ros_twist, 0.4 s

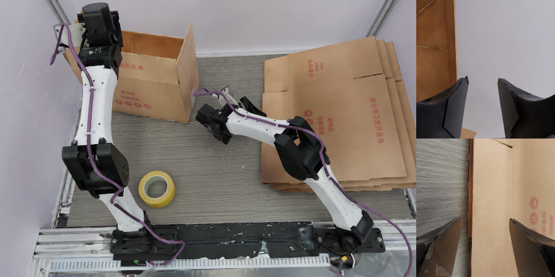R 405 -60 74, 71 -57 -42, -5 -63 78, 63. L 540 373 384, 84 42 -33, 39 -5 92, 39. Camera -148 64 963, 47 4 -88, 0 -100 -5

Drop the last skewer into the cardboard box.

right_twist: {linear: {x: 0.000, y: 0.000, z: 0.000}, angular: {x: 0.00, y: 0.00, z: 0.00}}
right_gripper: {position: 0.063}
left_twist: {linear: {x: -0.009, y: -0.023, z: -0.009}, angular: {x: 0.45, y: 0.30, z: -0.45}}
left_gripper: {position: 0.028}
